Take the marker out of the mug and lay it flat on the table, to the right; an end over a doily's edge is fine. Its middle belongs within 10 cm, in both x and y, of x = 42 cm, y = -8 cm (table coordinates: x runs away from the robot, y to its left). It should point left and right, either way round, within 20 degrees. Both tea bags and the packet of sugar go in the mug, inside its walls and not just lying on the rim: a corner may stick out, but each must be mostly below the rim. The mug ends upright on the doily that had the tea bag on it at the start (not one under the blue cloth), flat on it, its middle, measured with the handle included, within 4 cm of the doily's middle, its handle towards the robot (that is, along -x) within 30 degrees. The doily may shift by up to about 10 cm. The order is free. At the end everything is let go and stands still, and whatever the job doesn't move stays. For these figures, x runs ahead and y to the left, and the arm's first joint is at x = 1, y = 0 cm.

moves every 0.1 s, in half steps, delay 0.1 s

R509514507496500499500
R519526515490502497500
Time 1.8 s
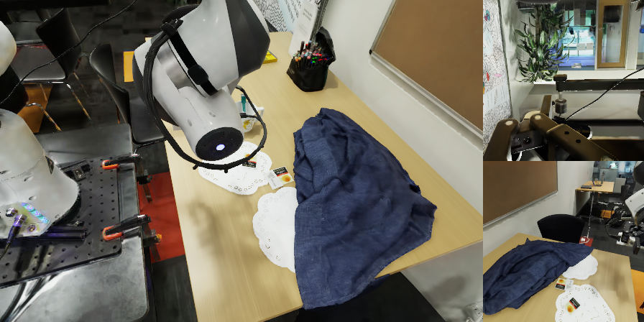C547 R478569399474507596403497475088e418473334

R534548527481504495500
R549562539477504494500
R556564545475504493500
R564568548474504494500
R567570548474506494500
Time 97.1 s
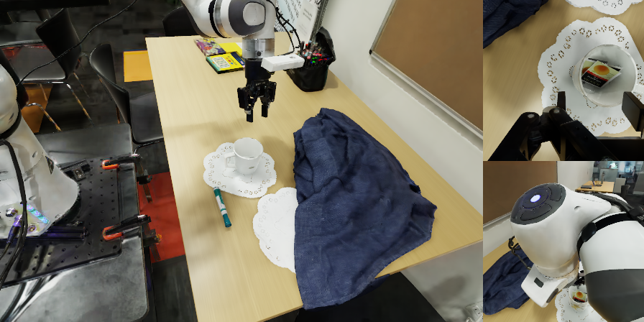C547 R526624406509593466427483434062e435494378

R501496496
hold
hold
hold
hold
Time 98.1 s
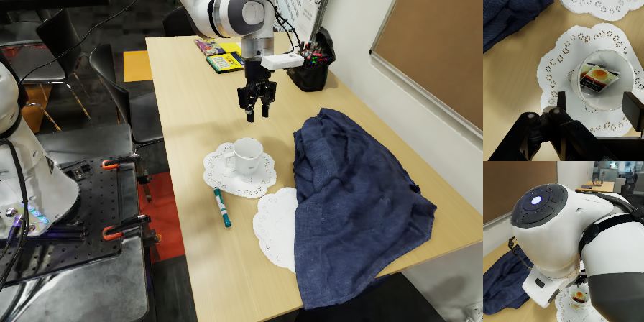C547 R526623405511593464427483433062e434494379

hold
hold
hold
hold
hold
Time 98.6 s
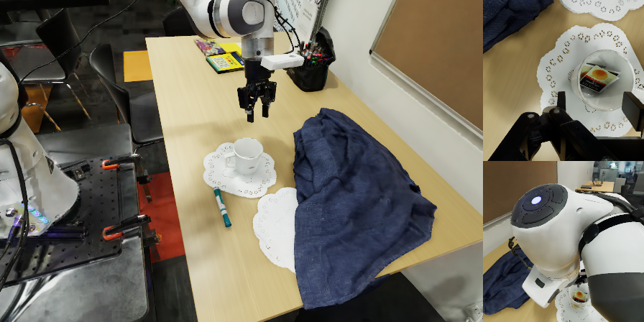C547 R526623405511593464427483434062e434494379

hold
hold
hold
hold
hold
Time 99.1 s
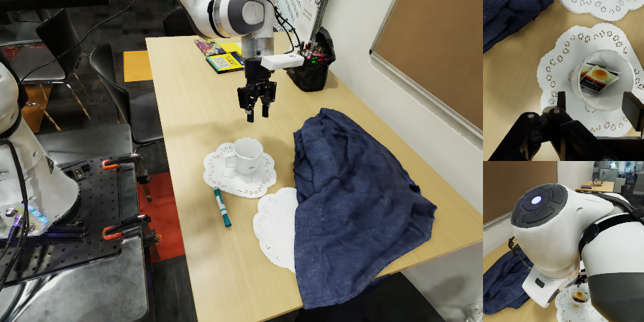C547 R526623405511593464427483434062e434494379

done
